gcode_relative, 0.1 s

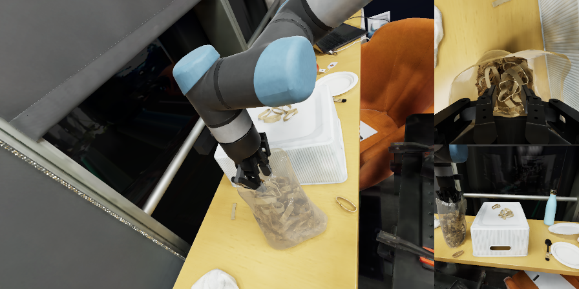R 557 162 208, -1 1 -100, 8 -100 -1, 35. Camera 303 371 583, 69 -44 -57, -72 -51 -48

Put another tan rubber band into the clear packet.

G91 G1 X-0.3 Y-0.1 Z18.4 A0.0 B0.0 C0.0 S43.2
